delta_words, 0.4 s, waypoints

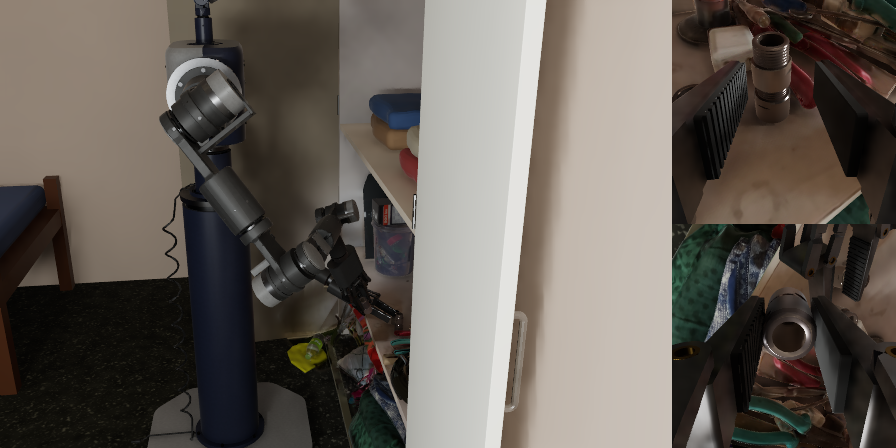R 78 855 1695, 34 88 34, 63 -48 61, 25. L 155 926 1755, 84 37 -41, -43 -2 -90, 36. Camera 977, 0 34 94, 100 0 0

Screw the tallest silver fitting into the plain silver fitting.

R left 2 down 1 tipaway 0 close 18 L down 4 away 5 tipaway 0 open 2
